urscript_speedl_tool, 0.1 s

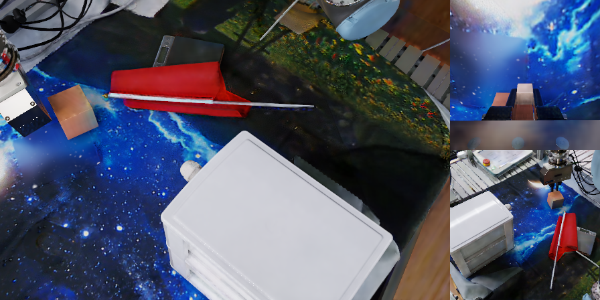R -301 715 470, 16 98 9, -53 0 85, 19. Camera 754, 3 87 49, 100 -4 0

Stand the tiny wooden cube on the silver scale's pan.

speedl(in_tool([-0.005, 0.002, -0.055, 0.08, -0.01, 0.45]), a=5)
rq_move(244)
